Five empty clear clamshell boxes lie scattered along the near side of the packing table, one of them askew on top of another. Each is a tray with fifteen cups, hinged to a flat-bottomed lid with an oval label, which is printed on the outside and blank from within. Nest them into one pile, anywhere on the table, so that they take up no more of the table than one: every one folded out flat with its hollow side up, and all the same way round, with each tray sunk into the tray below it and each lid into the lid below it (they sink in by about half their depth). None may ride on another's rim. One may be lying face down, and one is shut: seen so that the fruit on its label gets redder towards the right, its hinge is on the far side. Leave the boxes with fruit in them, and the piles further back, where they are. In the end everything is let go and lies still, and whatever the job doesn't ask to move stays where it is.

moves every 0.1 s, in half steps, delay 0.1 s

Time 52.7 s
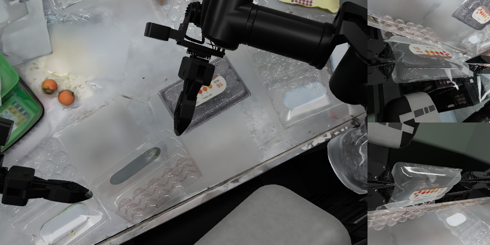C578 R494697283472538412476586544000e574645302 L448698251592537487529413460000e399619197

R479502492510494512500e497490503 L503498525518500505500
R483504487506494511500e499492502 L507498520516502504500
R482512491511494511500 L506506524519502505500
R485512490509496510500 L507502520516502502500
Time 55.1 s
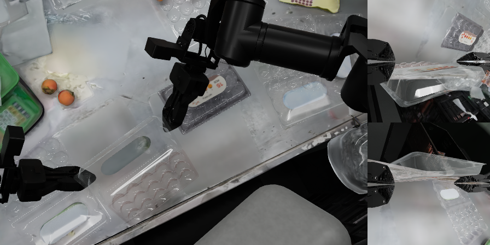C578 R487717289462559429455556570000e581651299 L445717261581559506546444431000e398624191

R501508498502500501500 L500508500501500503500
R499508497 L500508500503500503500
R500508496503498503500 L503508499
R500510496 L501508498502502501500
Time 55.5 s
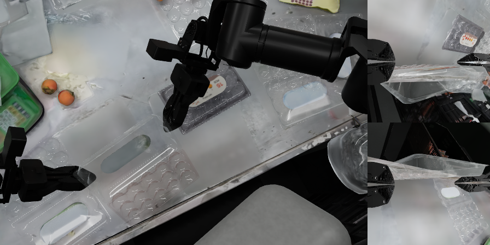C578 R487719289461559430455554571000e582652299 L444719261580560507547446430000e398624191

R500510496 L499510497
R499512497502500501500 L500510500504500501500
R499512497 L500510500
R500510496502498501500 L501510498
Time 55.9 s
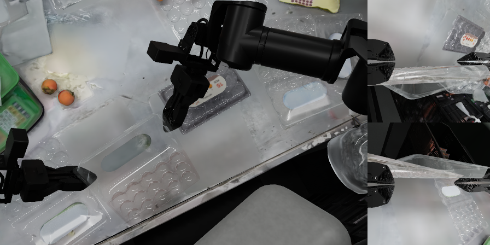C578 R487720289460560431454553572000e582652299 L444721261579560508547448429000e398625191

R501506496 L501506498
R501504496
R500502496
R500502496
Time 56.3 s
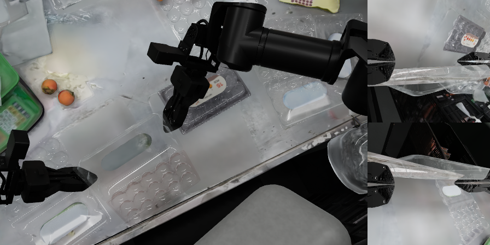C578 R487721289461561431453552572000e582653299 L444722261579560508547448429000e398625191

R500502496
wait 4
R496506505504500501500 L495508507505500504500
R491514512507500505500 L491514514508500507500
R490518515509500504500 L491518514506502507500
R492520516510500502500 L491518514506502507500
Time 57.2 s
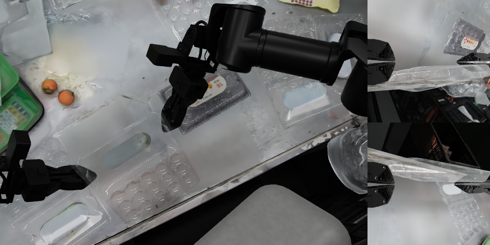C578 R485723290460562433452548573000e582653298 L443724263578562510548452427000e398626192

R492518516510498502500 L491520514505502508500
R492520516510498502500 L491518514505502508500
R492522516511498500500 L492518516505504510500
R492520514511498500500 L492520516505504510500
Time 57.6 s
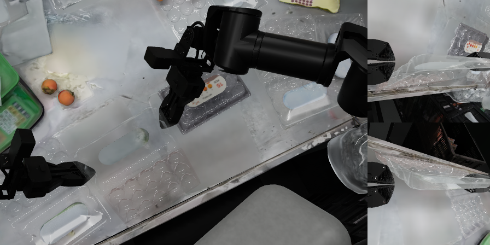C578 R484727293460567437451542576000e580654298 L441728265574567511550458424000e398626194

R492520514511496498500 L492520514503504510500
R492520516511496498500 L493520512502502511500
R490518515511498498500 L493520512504502512500
R492520514511498498500 L496520511504504512500
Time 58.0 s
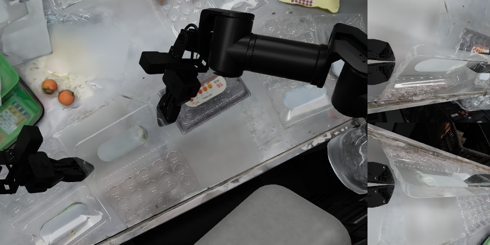C578 R482732295462572442449537578000e577654298 L439732268568572511551464422000e399626197

R493520512513498499500 L496520511502504511500
R493522512513498499500 L497522507502504511500
R494520510511496498500 L497524507502504511500
R492520510511496498500 L498524506502504511500
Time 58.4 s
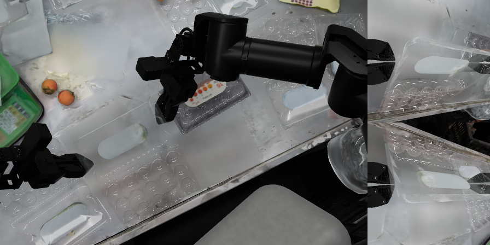C578 R481737297464577448448530580000e575655298 L438736271562578512553471420000e399626200

R493522512513498499500 L500524506503502510500
R494522510513498499500 L498524506503502510500
R495522509511498500500 L499526504503502510500
R495522507511498500500 L499524504505502510500
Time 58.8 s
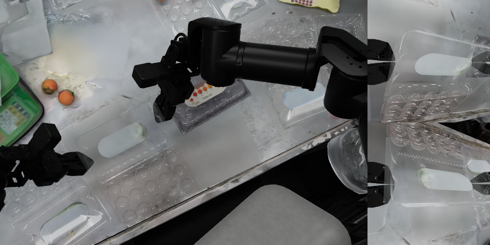C578 R480741300466582454447523582000e573655297 L436741273555582513554477419000e400627202

R497524507510500502500 L499524502503502508500
R498526506508500501500 L500526500503502508500
R499526504507498503500 L497528501506502507500
R499526504507498503500 L499526502506502507500
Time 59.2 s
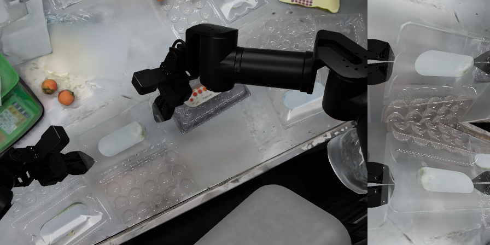C578 R479746301465585460446517583000e573656297 L436746274550585516554484418000e400628204

R505520504 L497520497
R510514506 L494512493
R511508511 L488508491
R515504512 L486504491
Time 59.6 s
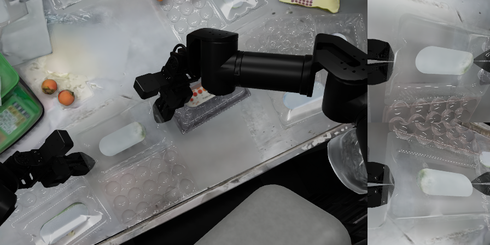C578 R479749302465586462445514583000e573658296 L435750273548586517554487417000e400630204

R519498512 L485498490
R519494512 L483494489
R515490510 L482488491
R513484511 L484486492
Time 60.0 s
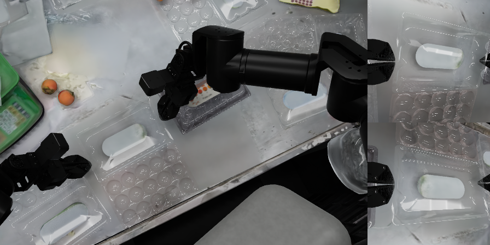C578 R482749304465586462446515583000e576657296 L432749271548586517554486417000e400629202

R511478511 L488480491
R509472510 L492476493
R505470508 L493472495
R503468508 L495470496
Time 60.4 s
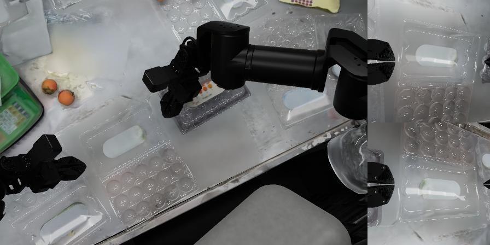C578 R484746305465586462446515583000e578655297 L430745270548586517554486417000e399627199

R502468505 L497470497
R502466505 L499472497
R500468504 L499472497
R500468506 L501472498
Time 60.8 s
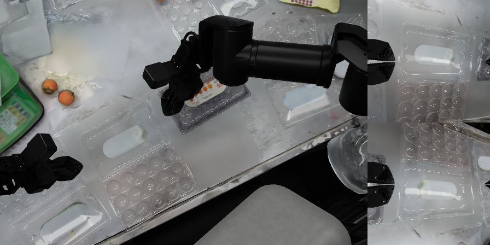C578 R485740305465586462446515583000e580653299 L429740270548586517554486417000e398625195

R500478504 L500482500
R500488506e505504498 L500492500
R500496504e503508497
hold
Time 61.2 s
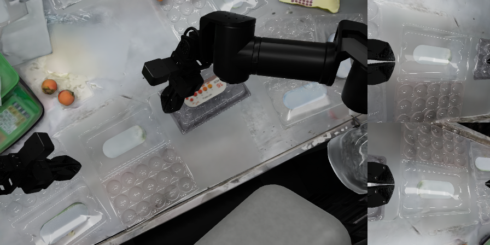C578 R485737306465586462446514583000e581652299 L429737270548586517554487417000e398624194

hold
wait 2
R502500505e504500500
R510500519499502504500e511502498
R521500540497504507500e522502498
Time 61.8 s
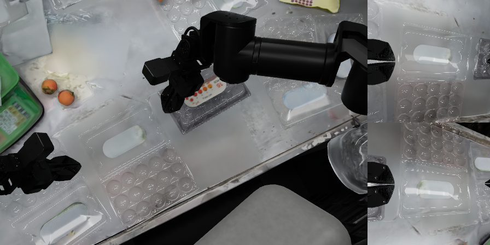C578 R485737306464585462445514583000e582652299 L429737270548586517554486417000e398624194

R539502560497506507500e531500497
R555502575498506510500e536500496
R570500585498506512500e541500494
R589502592500508511500e543500493
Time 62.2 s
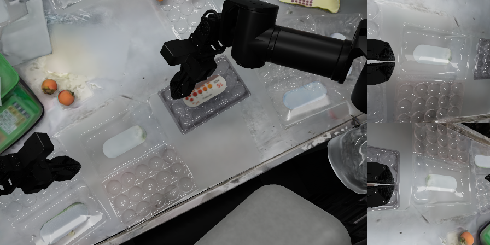C578 R493736318457582461446512583000e587652298 L429737270548586517554486417000e398624194

R602500591503508510500e546500492
R613498584503506510500e544498491
R621498576503504508500e542498490
R622498566507504505500e540496490
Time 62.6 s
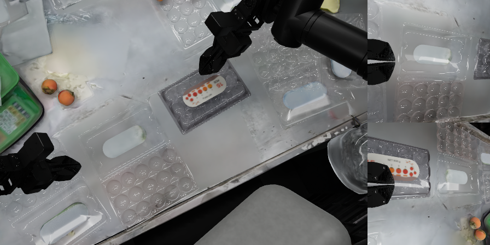C578 R513735334450578463447506585000e596652297 L429737270548586517554486417000e398624194

R615498552507504503500e538496491
R599496538506502502500e529496492
R577498527e519498494
R547500516502502501500e512498496
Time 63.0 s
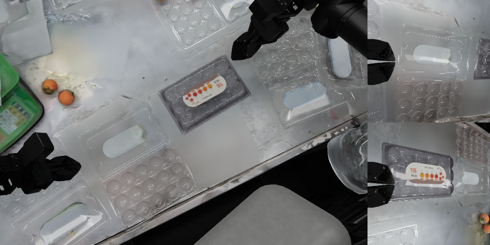C578 R534734344448578467448501585000e602651295 L429737270548586517554486417000e398624194

R521500508e508500497
R506502500
hold
hold
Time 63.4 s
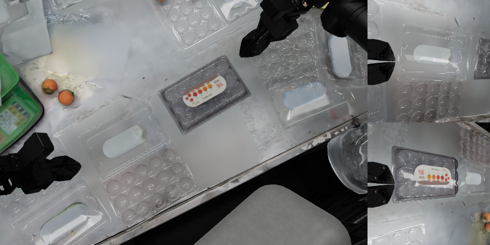C578 R538734345447578468449501586000e604651294 L429737270548586517554486417000e398624194

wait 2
L496500499e499500497
L482498495499496502500e499496491
L463496490500492506500e498492482
L442492484499488508500e498488471
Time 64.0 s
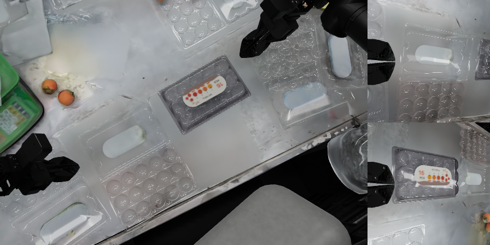C578 R538734345447578468449501586000e604651294 L427737269547587517555487418000e398623192

L429490477498486510500e497486463
L419490471499484513500e497488456
L415488463500480511500e500490449
L413490458498478510500e501494441
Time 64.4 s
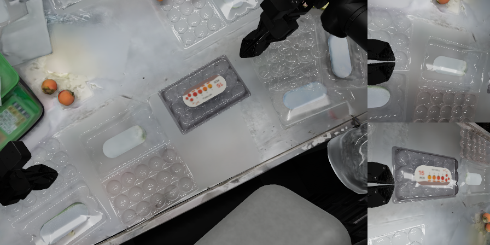C578 R538734345447578468448501586000e604651294 L412735263538590521564490424000e398621185

L417492453498476510500e505502438
L430496454500474506500e508510435
L444502455501474503500e510522433
L460510459502476501500e513534437
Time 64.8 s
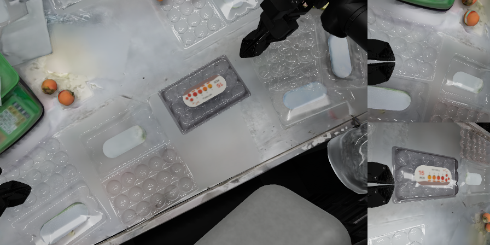C578 R538734345447578468448501586000e604651294 L397734254529592526577494436000e399622172

L484518468504476495500e515544444
L506526483505478491500e517554455
L524530499504482489500e519566467
L555536525506486485500e520582480
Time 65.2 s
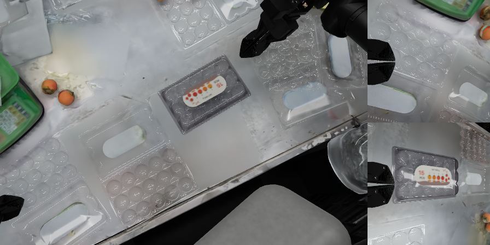C578 R538734345447578468448501586000e604651294 L393738248527591531586492449000e402631162

L584538549509492482500e522590498
L598528569511498483500e522588515
L607518584511504483500e520584531
L620508600511508483500e519580550
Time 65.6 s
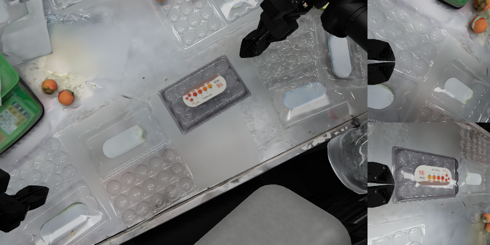C578 R538734345447578468448501586000e604651294 L411745259536585537586484452000e406649164

L629494609512514485500e518572565
L634480615512518490500e518562577
L636468614514522492500e516550587
L635458612513526494500e516538594
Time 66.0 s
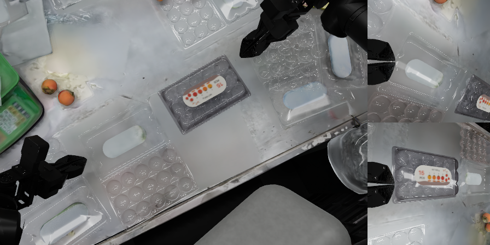C578 R538734345447578468448501586000e604651294 L434744278546580539580481443000e410661175

L628452602513526499500e516526598
L621446593512526502500e517516596
L611446579510526506500e516506594
L602446569512526507500e516496587
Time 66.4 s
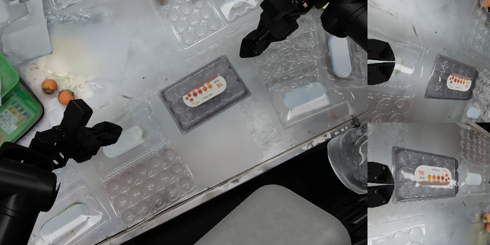C578 R538734345447578468448501586000e604651294 L459735297553577536569486429000e413666194

L588450555512524509500e514490576
L573456543509520510500e513486567
L562462534507518509500e512484558
L546470526505514508500e510486547
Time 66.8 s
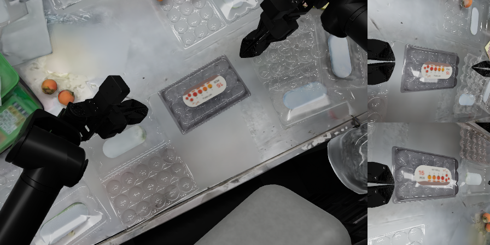C578 R538734345447578468448501586000e604651294 L475725307554578533557496418000e416665208

L531478518504510506500e507488533
L517488511503506503500e504492519
L507496505e502498507
hold
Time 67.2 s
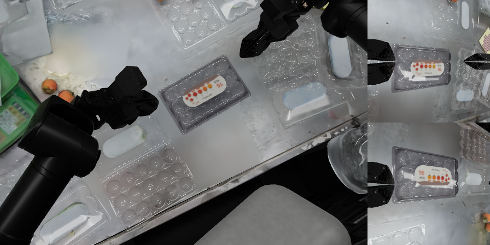C578 R538734345447578468448501586000e604651294 L481721311553579532552500415000e417663215

hold
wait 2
R500504500 L500510500
R500510500 L500522500
R500514500 L502530501
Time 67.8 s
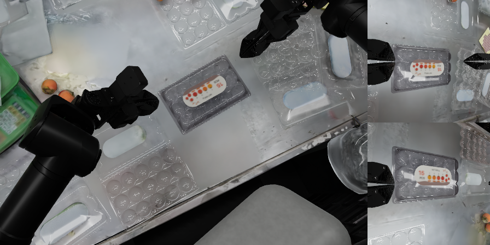C578 R538734345447578468448500586000e603651294 L481722311553579532552500414000e417663215

R498516499 L503530499
R498516499 L504528501
R500516500 L504530501
R500516500501498498500 L502530501
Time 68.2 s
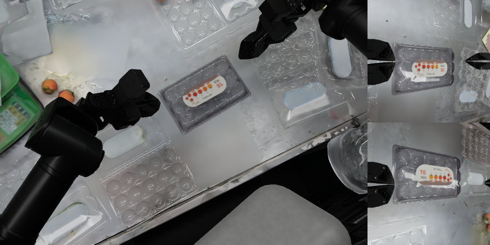C578 R538737345447578468448500586000e601653294 L482727311553579532552500414000e419665215

R501516498 L503530499
R499516497 L503530499
R503516499 L504530500
R503516499 L502530501
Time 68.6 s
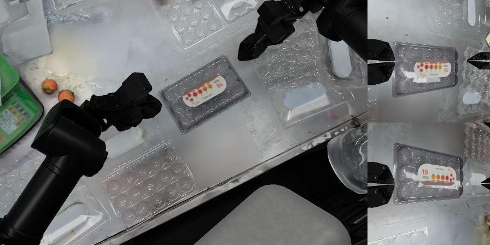C578 R537739345447579468447500585000e599654295 L483733311553579532552500414000e420667214

R503516499 L502528501
R501518498 L503528499
R501518498 L503530499
R501516498 L501530498
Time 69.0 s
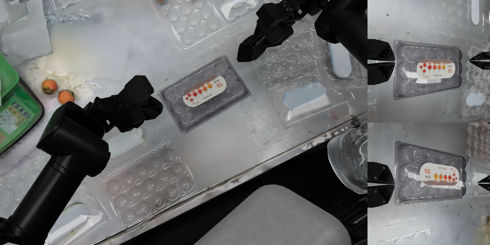C578 R537742345447579468448500585000e596656295 L483738311553579532552500414000e421668214

R503516499 L498530499
R503516499 L498530499
R503516499 L500530500
R500516500 L501530498
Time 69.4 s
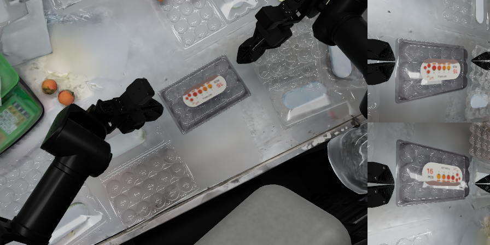C578 R538745345448579468447500585000e592658295 L483743312553579532552500414000e423670214

R500514500 L501530498
R495508496 L506520502
R491504495 L510508506
R488502491 L514500509
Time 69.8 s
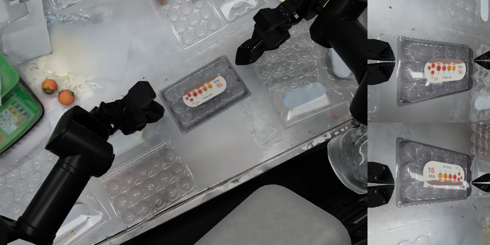C578 R537747345447579468448500585000e589659295 L484748312553579532552500414000e425671215

R487502489 L512500509
R487500489 L512502509
R487502489 L514502509
R487502489 L513502511
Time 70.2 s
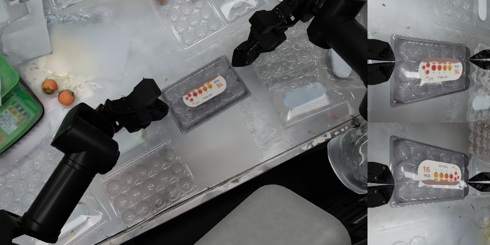C578 R534747343448579468448500585000e593658294 L486748313553579532552500415000e426672217

R484502485 L517500511
R484500485501498503500 L517494506504500501500
R484498485502498505500 L518492505506500500500
R485488484511496511500 L520480499515502506500
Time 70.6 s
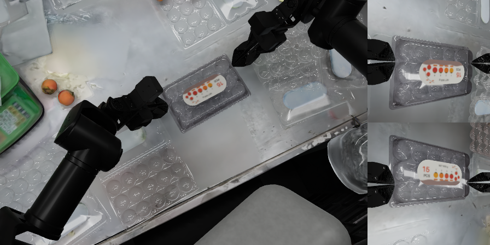C578 R534747343447580470450499586000e598657293 L486748315550580533554501416000e427672217

R486476482518496515500 L520470497522504509500
R489472479520496516500 L526464495524504509500
R489474479520496516500 L524468494522504509500
R489476479518494513500 L525468490522504509500
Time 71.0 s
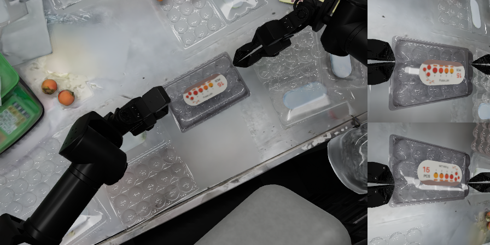C578 R535744343441579481451483585000e610654290 L486745315543579544553517417000e425673213

R490476477518494513500 L525470490522504509500
R488474476518496515500 L526470488522504510500
R488474474518496515500 L524470488522504510500
R488476474518496515500 L527470487521504508500
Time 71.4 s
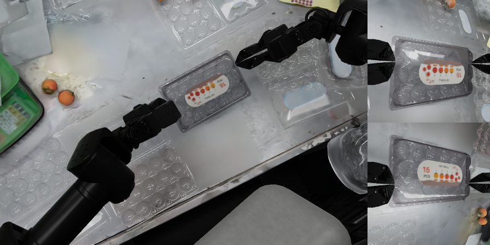C578 R535739342435575493452466581000e620650286 L487740313536575555550535421000e423673208

R488476474518494515500 L525474486521504508500
R489478472518494515500 L525474484522504509500
R490478470518496515500 L526476482522504509500
R491480469518496515500 L527478480520506510500
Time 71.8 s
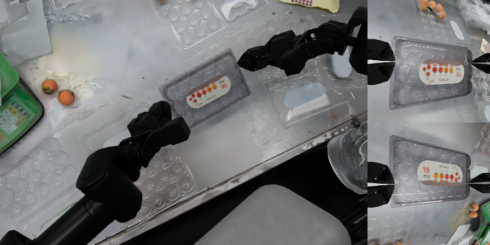C578 R536735340428569503456450575000e627647281 L488736312529569566546551427000e422674203

R491480469518496515500 L527478480520504510500
R491482467518496515500 L526478482521504508500
R492482465518494515500 L528480478521504508500
R492484465518494515500 L525480480520504510500
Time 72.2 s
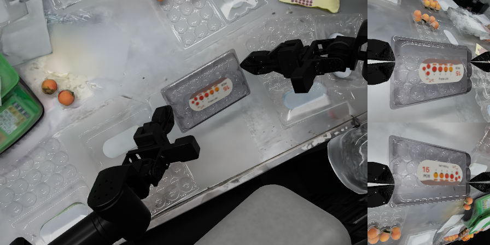C578 R537732338422561514461436566000e632644277 L489732309524561576541565435000e422675199

R492484465517496513500 L528482478520504510500
R493486463517496513500 L528482478520504510500
R493488463516496515500 L528484477520504510500
R495492464514496514500 L528486477519504507500
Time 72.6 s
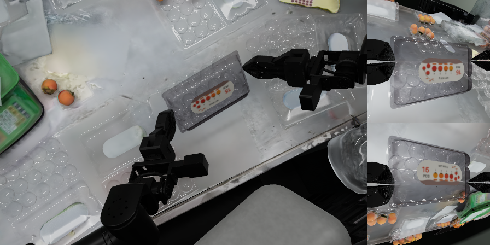C578 R538728335417551522467423554000e636641274 L490729306518551584533577446000e422676197

R495494464513496511500 L528488478515506506500
R491496467509496510500 L524490483513504505500
R491496469507496509500 L522488487513504505500
R492496471508496507500 L525490486512504502500
